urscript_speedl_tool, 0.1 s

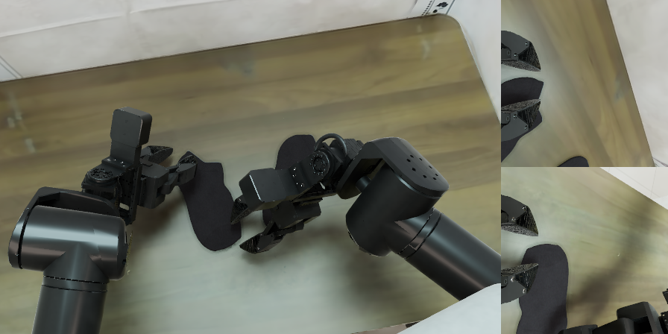R -17 838 241, -57 81 -15, -36 -8 93, 38. L -127 839 384, 33 69 64, 92 -9 -39, 38. Camera 880, 0 92 40, 100 0 0

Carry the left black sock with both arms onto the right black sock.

speedl(in_tool([0.026, 0.000, 0.026, -0.01, 0.02, -0.01]), a=5) # right
rq_move(151) # right
speedl(in_tool([-0.008, 0.000, 0.017, -0.05, -0.07, 0.03]), a=5) # left
rq_move(151) # left
